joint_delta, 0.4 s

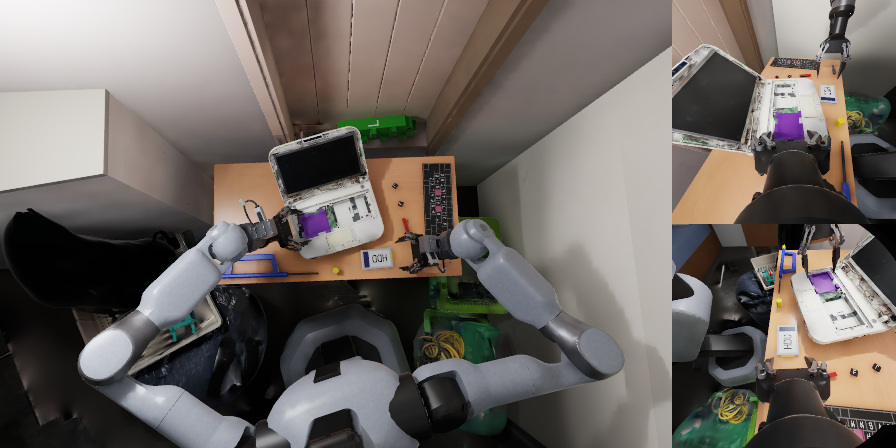R joints -102 8 56 116 27 -23 -65, 314 -279 31, 10 49 -87, 98 -21 -1, 74. L joints 142 53 -91 -94 -66 17 30, 477 -46 63, 3 -64 -77, -100 1 -5, 85. Camera 284 -81 1363, 13 -4 -99, -31 -95 0

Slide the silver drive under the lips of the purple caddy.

R500500500500500500500501 L510505502506502495494501
